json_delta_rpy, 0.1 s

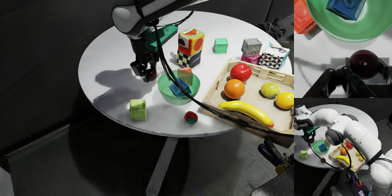R 681 295 79, -14 -8 -99, -47 88 0, 52. Camera 137 531 561, 65 -26 -71, -44 -90 -8

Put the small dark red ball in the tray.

{"arm": {"position": {"x": -4.4, "y": -7.2, "z": 18.2}, "rotation": {"roll": 0.3, "pitch": -0.4, "yaw": 0.5}, "grip": 0.13}}
